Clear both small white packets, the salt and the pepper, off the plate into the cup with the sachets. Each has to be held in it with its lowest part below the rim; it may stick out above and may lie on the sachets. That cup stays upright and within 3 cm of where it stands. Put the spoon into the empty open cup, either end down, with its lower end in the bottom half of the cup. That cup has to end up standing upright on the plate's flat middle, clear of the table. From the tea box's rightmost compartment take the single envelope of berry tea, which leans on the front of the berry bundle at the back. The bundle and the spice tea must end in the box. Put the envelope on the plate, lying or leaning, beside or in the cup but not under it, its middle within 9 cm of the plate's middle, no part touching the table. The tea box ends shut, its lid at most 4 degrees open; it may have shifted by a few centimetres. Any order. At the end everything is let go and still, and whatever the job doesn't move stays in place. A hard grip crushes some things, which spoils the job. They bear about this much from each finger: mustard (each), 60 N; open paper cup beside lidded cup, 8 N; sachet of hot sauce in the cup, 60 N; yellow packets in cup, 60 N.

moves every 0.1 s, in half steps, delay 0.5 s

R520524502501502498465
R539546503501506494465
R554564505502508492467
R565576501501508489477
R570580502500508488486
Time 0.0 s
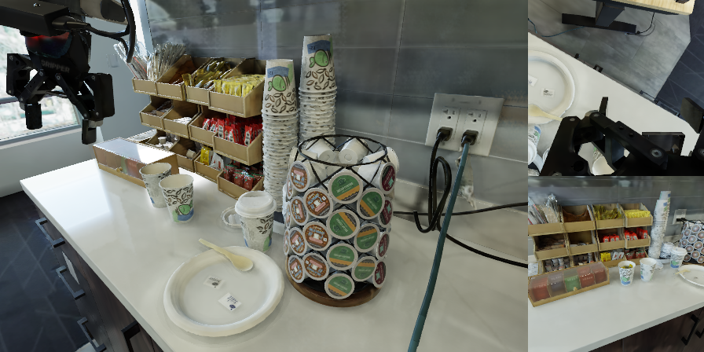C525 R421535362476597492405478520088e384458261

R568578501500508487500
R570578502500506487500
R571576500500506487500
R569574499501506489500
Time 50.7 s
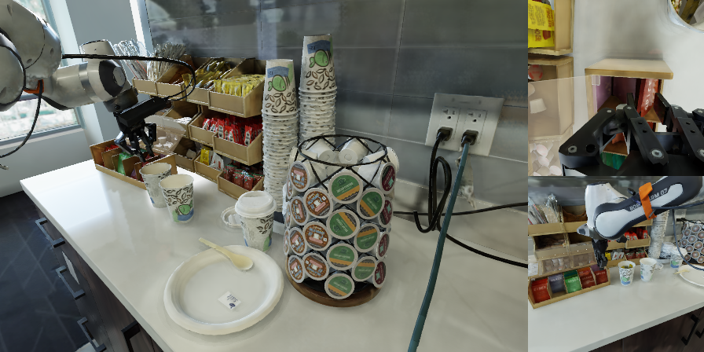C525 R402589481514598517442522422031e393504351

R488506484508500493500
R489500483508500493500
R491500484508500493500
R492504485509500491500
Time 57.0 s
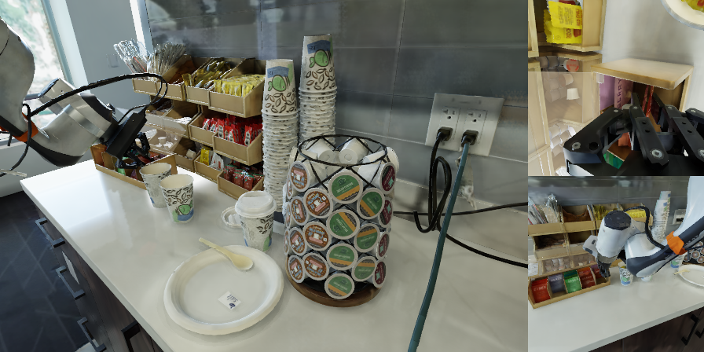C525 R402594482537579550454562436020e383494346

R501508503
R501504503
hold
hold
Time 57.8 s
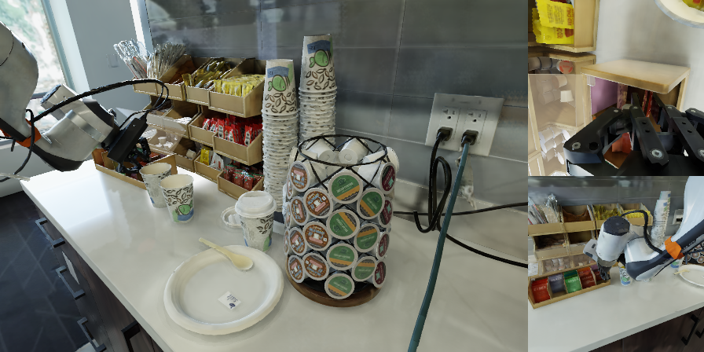C525 R402598482537579549454561436019e383495348

hold
R500496500491500504490
R501494503485500510490
R503494504476500514490
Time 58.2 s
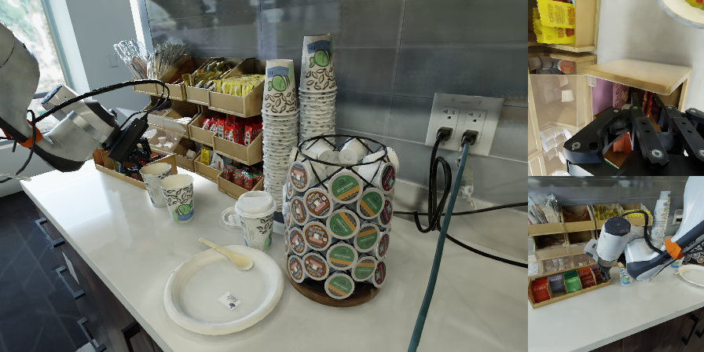C525 R402598483536579550454562436019e384496348

R504496505472500519490
R502498505471498520490
R502502505470498522490
R500506504468496521490
R501508503468496521490
R497510501470496522490
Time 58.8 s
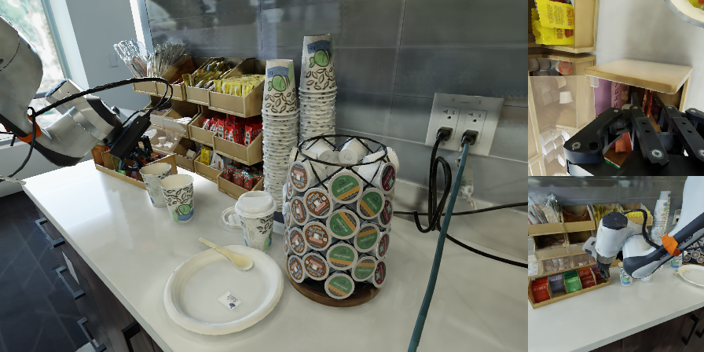C525 R403596483533583545450556433019e386497348

R496510500470496522490
R492510498471496523490
R489510496470496525490
R482510490474494522490
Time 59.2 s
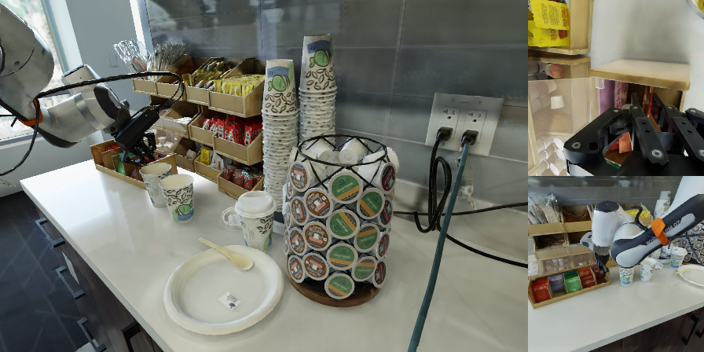C525 R404595485525591533446541427019e391501350

R478510486477494522490
R475510484484494516490
R472506480490494515490
R474504481491492513490
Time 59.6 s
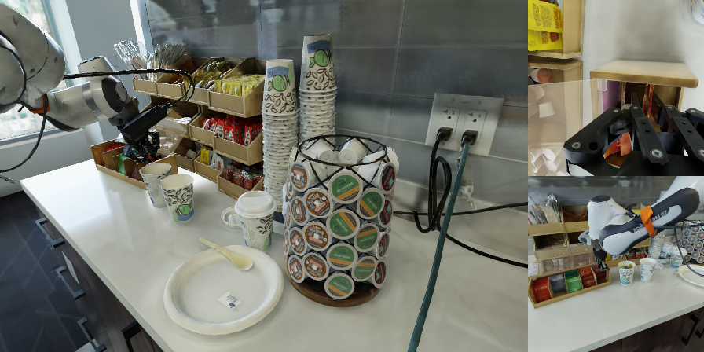C525 R405595484520595523442530424019e393506352

R474500481493492512490
R473500483493492512490
R475500484493494512490
R475500484493494512490
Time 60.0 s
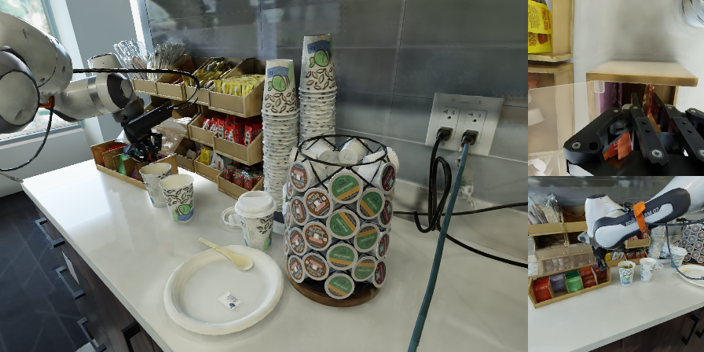C525 R404596484516597517441523423019e393511354

R475500484493494512490
R478498486494494511490
R482496490496494507490
R488494493
R492494493
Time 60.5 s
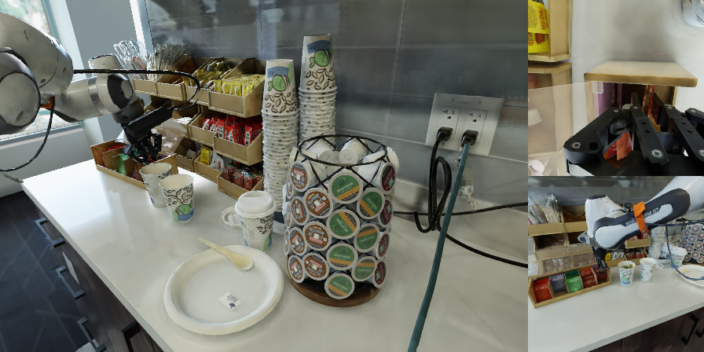C525 R404597483515598516441522422019e394511354

R496494495
R500496496
R502496496
R504498497
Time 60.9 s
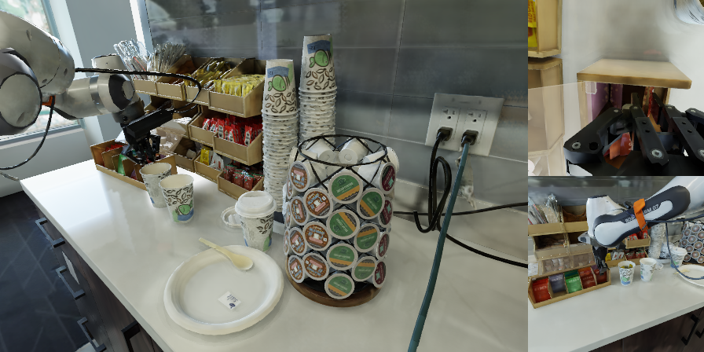C525 R402597482510598514442517420019e394511354

R504500500
R504502500
R504502500
R506502501
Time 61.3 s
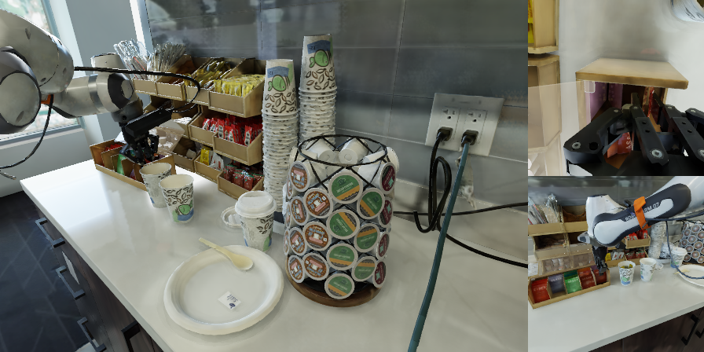C525 R401596482509599514443517420019e394511354

R506502501
R506500501
R504500502
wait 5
R500502500501500498521
R498502499501500498521
R501502503504500497521
R503500506508502498513
R507498508510502499500
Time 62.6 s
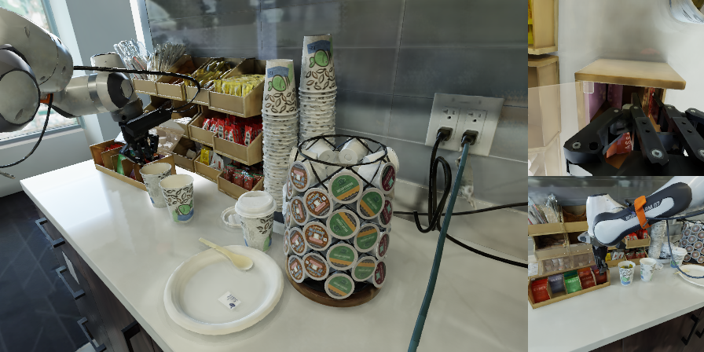C525 R401596481509599514442517420019e394510354

R507496508512502500500
R508494507510502503500
R506494506509502505500
R504496505504502505500
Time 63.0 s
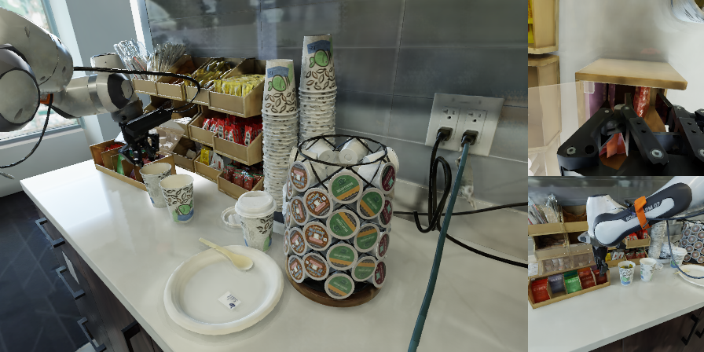C525 R401596482509598516443518420040e394510354

R498496504
R494498503
R489498503
R488498505
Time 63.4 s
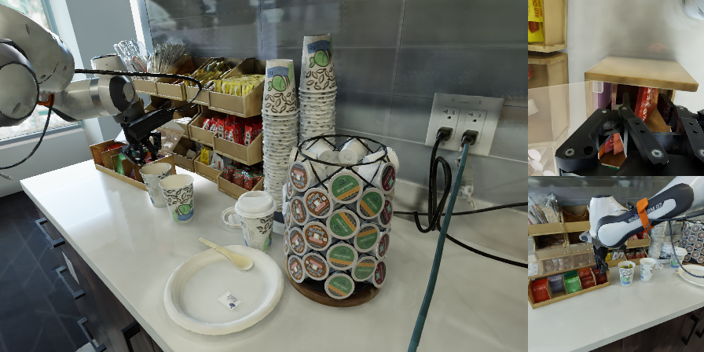C525 R403596484509597521443523421040e395508353

R488498505
R488498505
R488498505
R491498504
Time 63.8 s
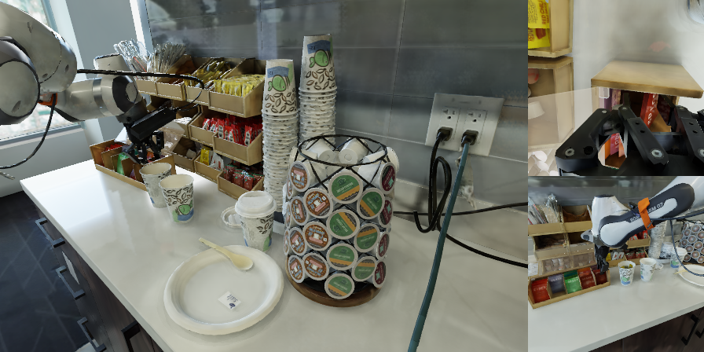C525 R404596484509597521442523422040e396508353

R494498503
hold
hold
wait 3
R500504500
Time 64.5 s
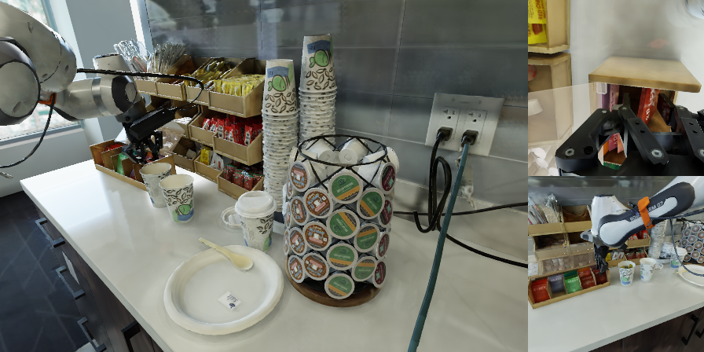C525 R403595484508597522442522422040e396508353

R500504500
R500504500
hold
hold
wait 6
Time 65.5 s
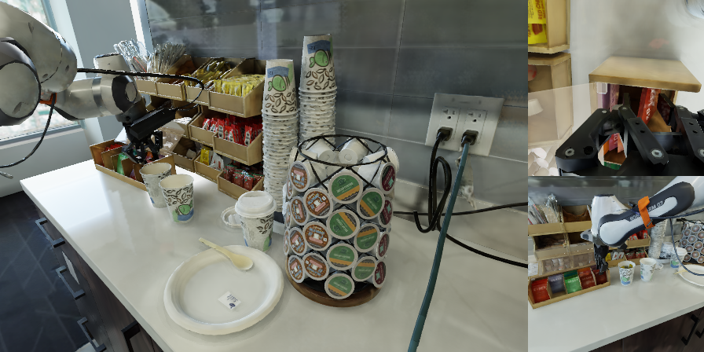C525 R403595484507597522442522422040e396508353

R496498495
R491496488
R492484486501500498500
R492472485505502496500
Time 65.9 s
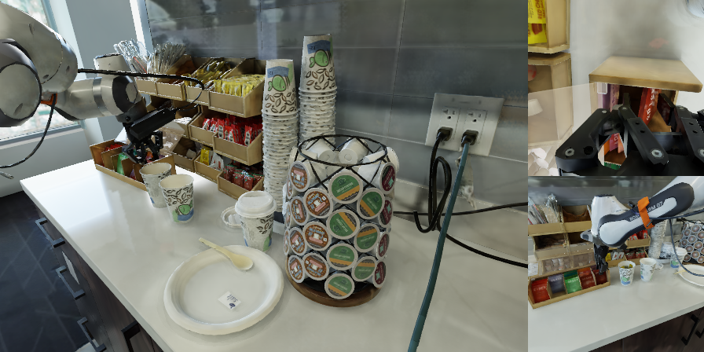C525 R403595485507597522442522422040e396508353

R497460485507502490500
R499450486510502485500
R503452486513504480500
R510458485516506475500
R514474483514506478500
R513484480509506484500
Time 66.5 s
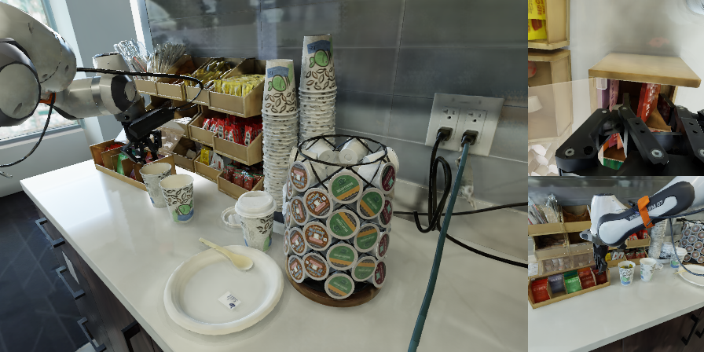C525 R401594485507597523442523421040e396507352

R516492479506506489500
R518492480505506491500
R516492484505504491500
R513492484505504491500
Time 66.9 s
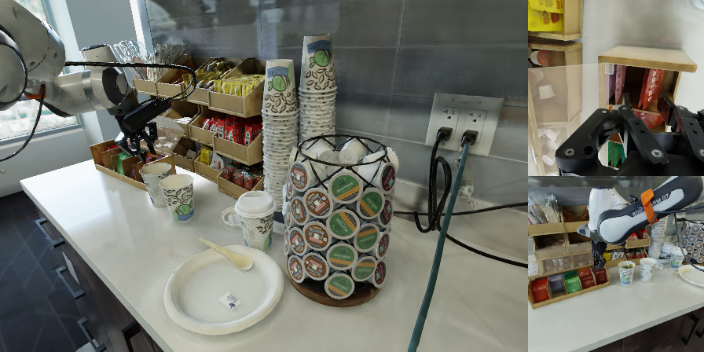C525 R400588486513595529444531423040e394502351

R508496481501504494500
R501506478
R497516480
R498518487
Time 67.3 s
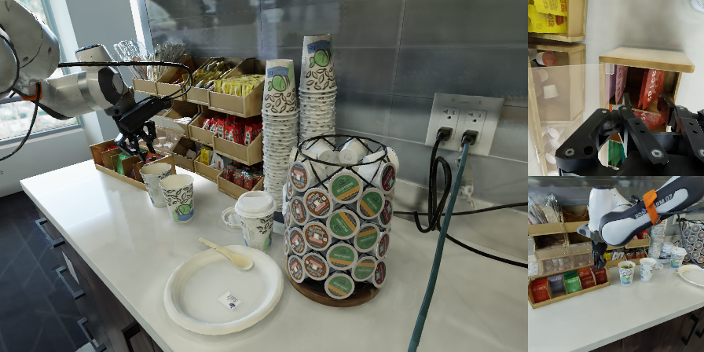C525 R401587486515594530445534424040e393500349

R498514495
R499508502
R500502504
R499500506
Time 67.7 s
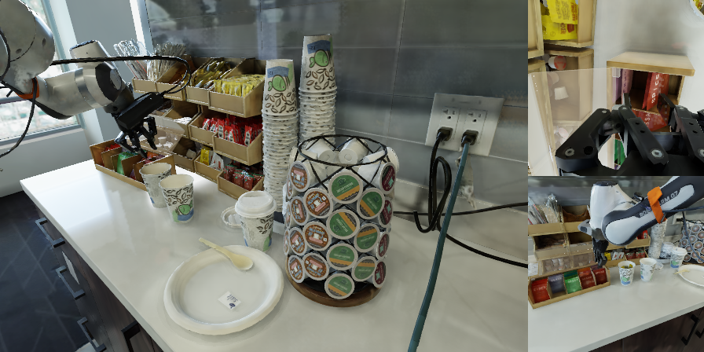C525 R402585484518593531444536425040e393497348

R499500506
R499500506
R499500506
R499500506
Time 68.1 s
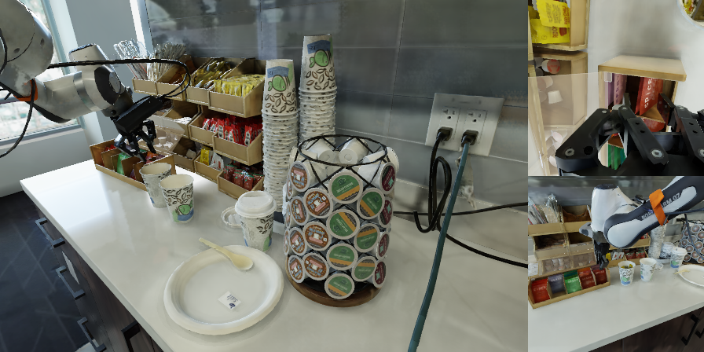C525 R402587483519593530444535425040e393496347

R499500506
R499500506
R499500506
R500502504
R500504504
R499504502
R499504502
R508500511507500490475
R514496521513500480475
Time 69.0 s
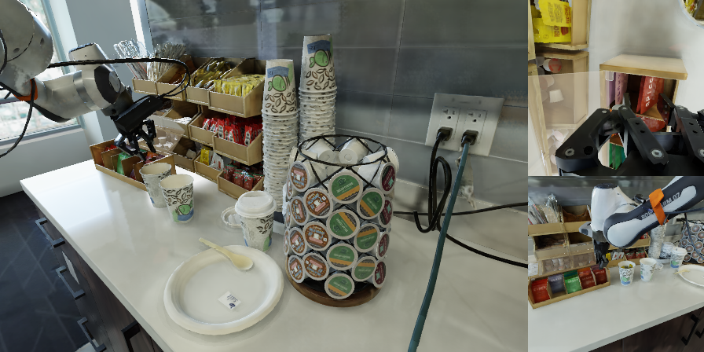C525 R402586483519593531444536425040e393497348

R519496528522500476478
R518502526525502475487
R517510518519502485500
R518514510511502492500
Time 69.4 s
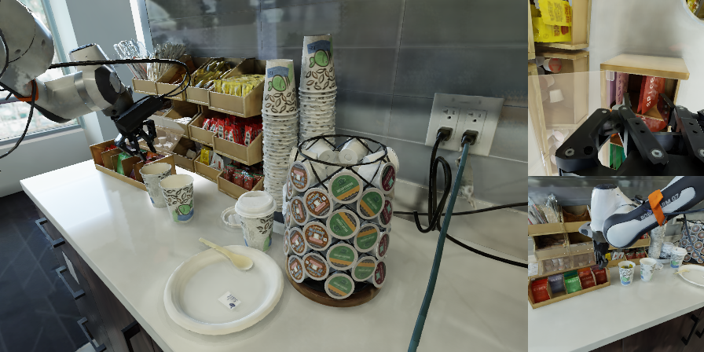C525 R402587484519593531445536425037e392497348

R516510504505502498500
R516508504
R514508508
R513510509
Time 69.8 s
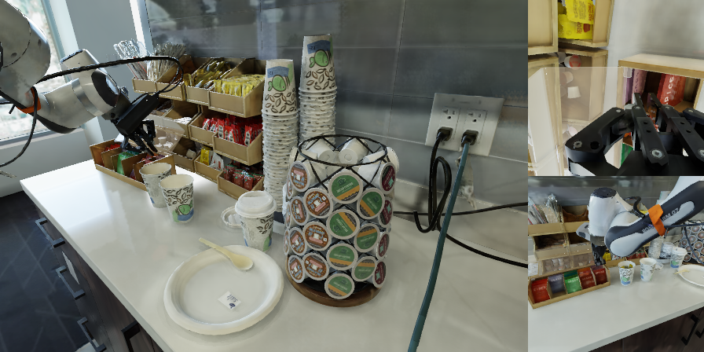C525 R404586489530586541450551430015e390498349

R511510508
R511510508
R511510508
R511506506
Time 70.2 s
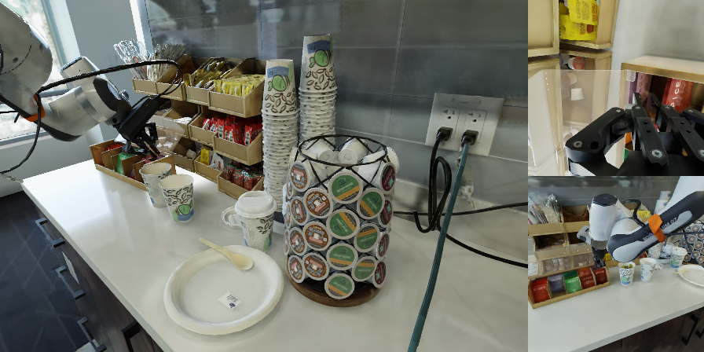C525 R406588490531586542451552430015e389500350

R509504505
R507500504
R508498502
R508498502
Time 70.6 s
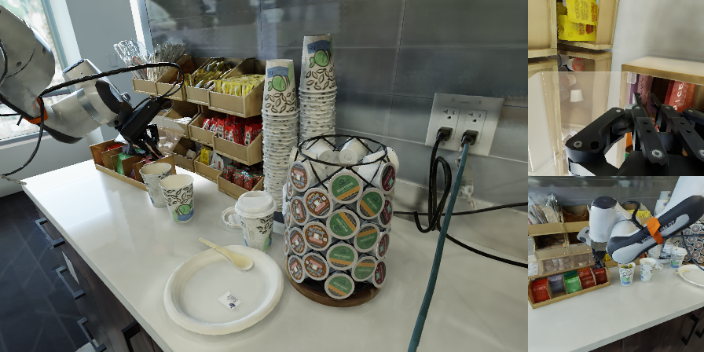C525 R406590491531585542451552430015e389501350

R508498502
R506500501
R504500500
hold
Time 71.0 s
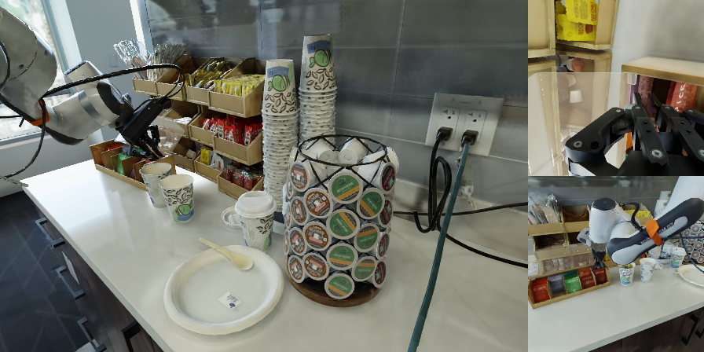C525 R407590491531585542451552430015e389502351

hold
hold
hold
R499504497
R501508498
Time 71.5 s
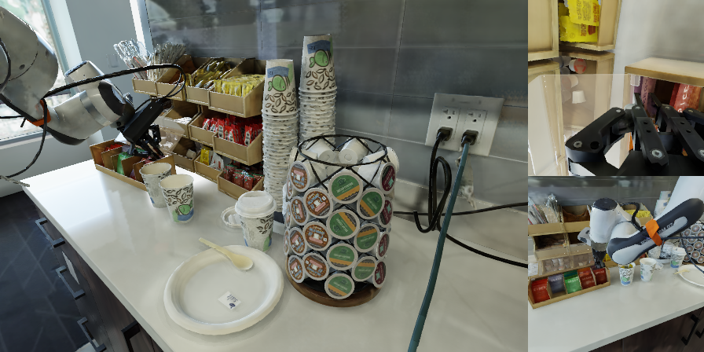C525 R408590492531585543450553431015e390502351

R501512498
R501514498
R501514498
R499512497
R498508495
R497506494497500501500
R498504492491500509500
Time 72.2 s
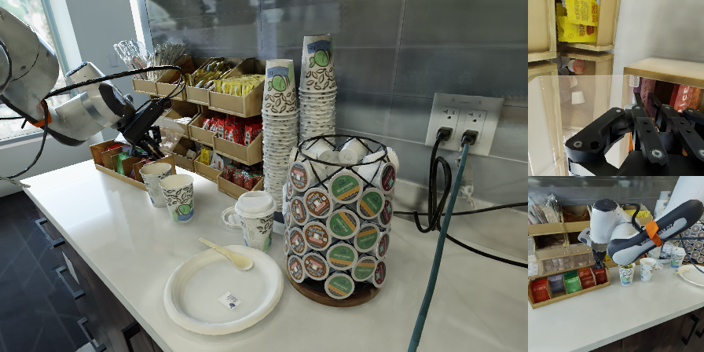C525 R408592492531585543450553431015e390503351

R496504491484500516500
R494506490478498524500
R492504493473496529500
R490504497474494531500
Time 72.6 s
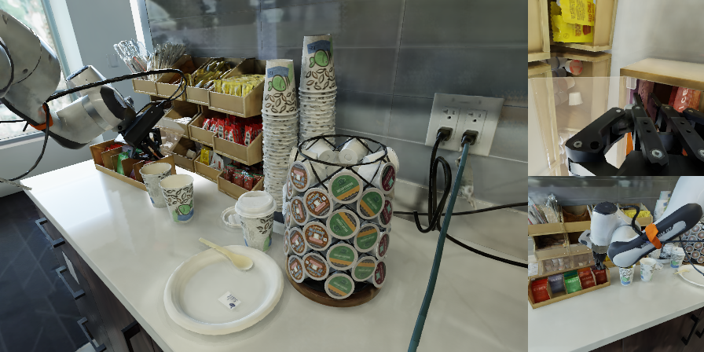C525 R408593491531585543450553431015e390503352

R486506501473494533500
R484508505481494526500
R483508507488492518500
R480508507493492512500
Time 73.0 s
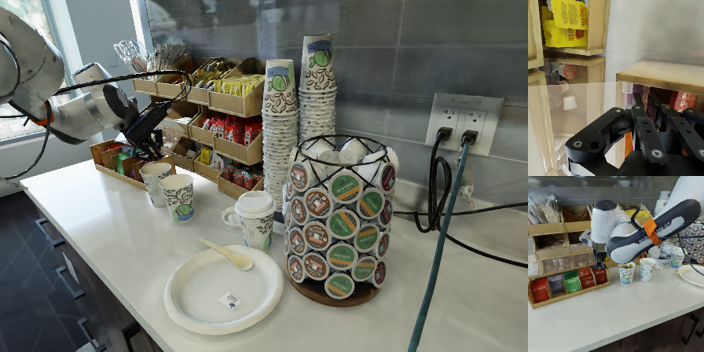C525 R408594490525590536445544429015e393505352

R478506502494494511500
R479502500495494509500
R480498498495494509500
R485496499496494507500
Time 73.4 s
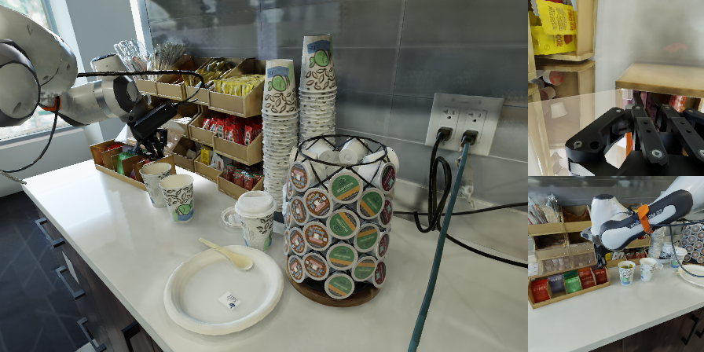C525 R409594489516595528441532426015e395510353

R492498498498496504500
hold
hold
hold
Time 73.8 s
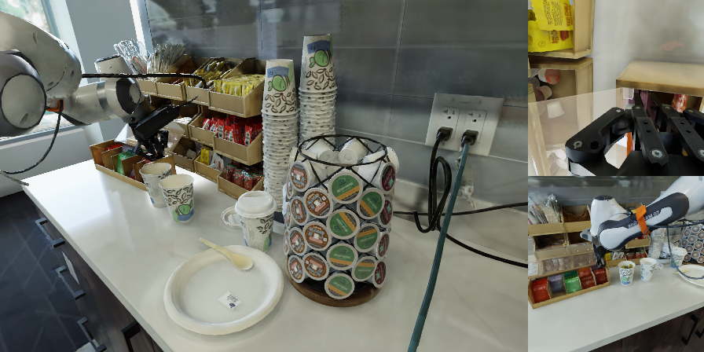C525 R408595490513595527441529425015e396512354

hold
hold
hold
hold
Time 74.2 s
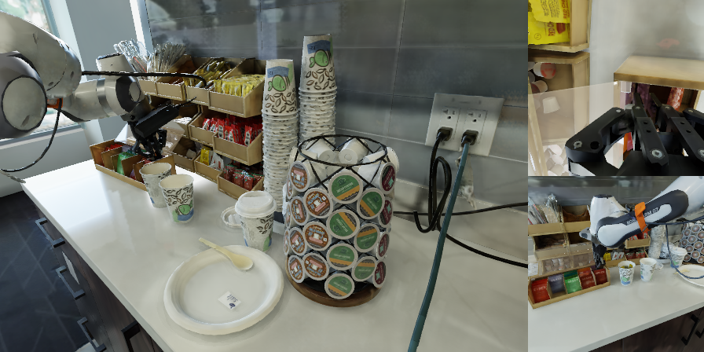C525 R407594490511596526442528423015e396512354

R497500496500500500485
R497500494500500500485
R496500491500500500488
R495500488
R497500489
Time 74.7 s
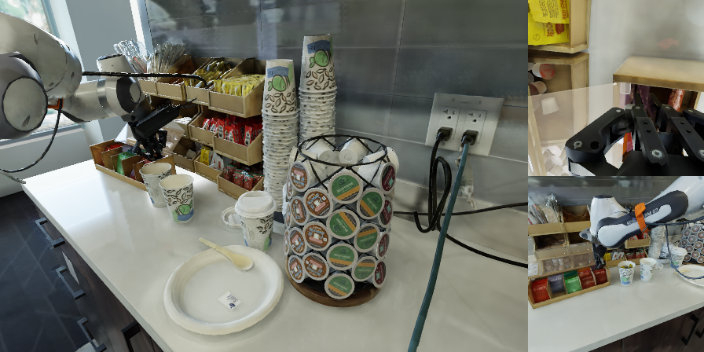C525 R407595490511596526442528423015e396513354

R499500490
R499500490
R499500490
R499500490
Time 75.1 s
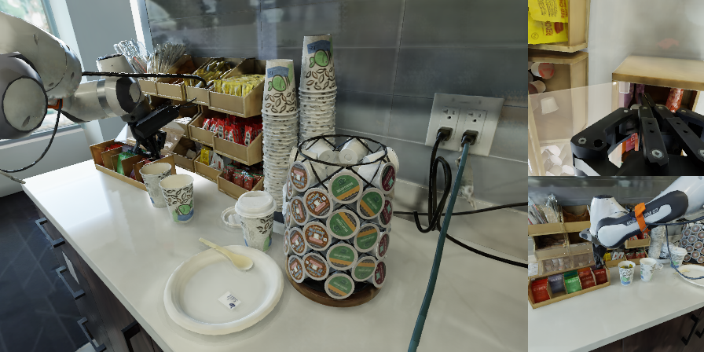C525 R406595490511596526442527423002e396512354

R499500490
R499500490
R499500493
R500500496
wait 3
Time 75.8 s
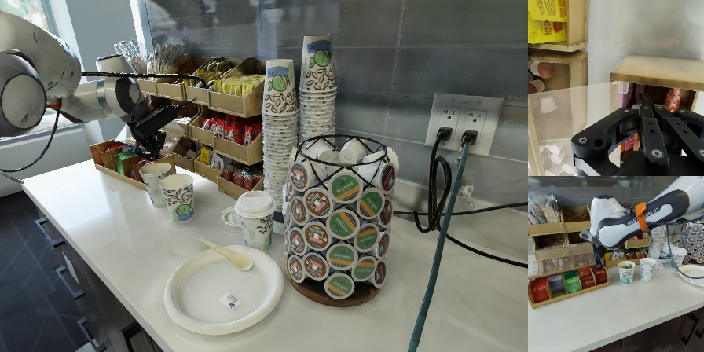C525 R406595489510596527443528423001e396511354

hold
hold
hold
hold
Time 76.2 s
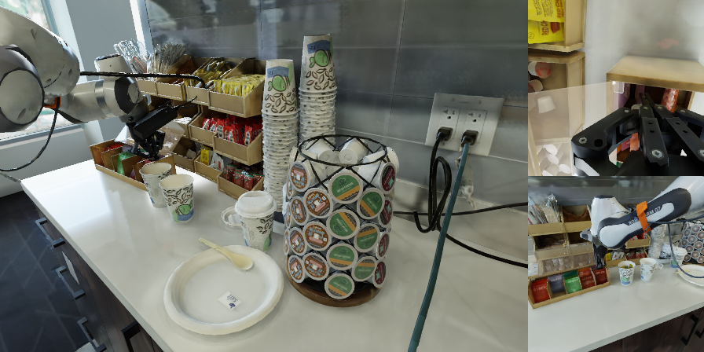C525 R406595488510596526443527423001e396510354

hold
hold
hold
hold
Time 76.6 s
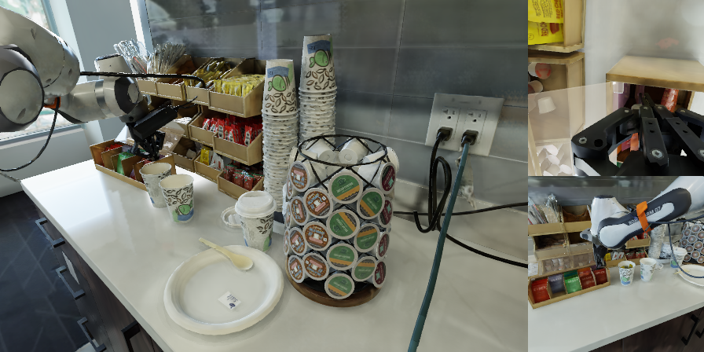C525 R406595488511596526442527423001e396510353

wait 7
R502496501
R502494501
R500488500
R500482500
R496452495
R493424492
R488386484
R484358480
R487350461496504500500
R491354445496508500500
R503398424495516497500
R513440405496524495499
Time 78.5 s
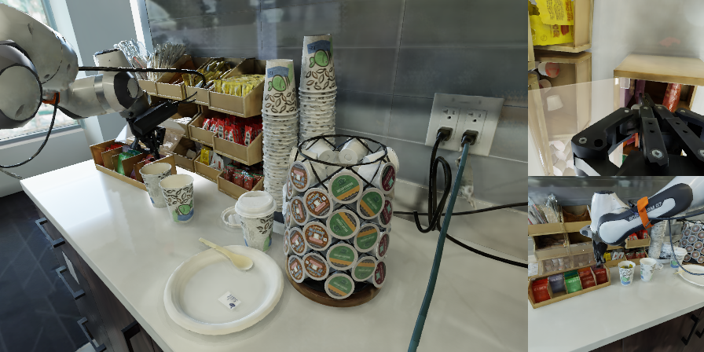C525 R407588489512595528442529424001e396507352

R524474390495528493499
R518494405497522494499
R519494406499522490499
R521492402500522488499
